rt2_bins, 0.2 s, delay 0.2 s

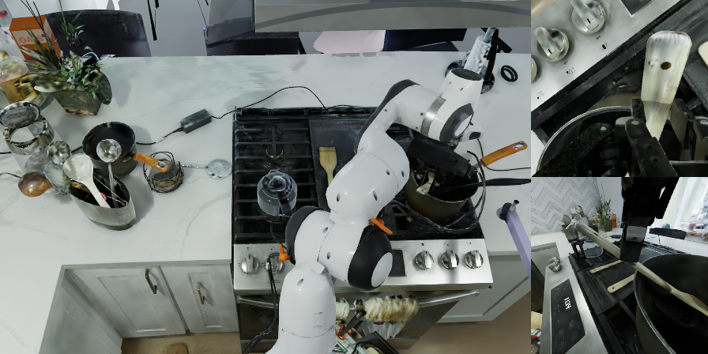R 135 -598 205, -14 14 -98, 96 24 -11, 23. Camera -94 198 1206, 44 -39 -81, -66 -75 0

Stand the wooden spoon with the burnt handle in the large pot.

0 128 128 128 128 128 128 126
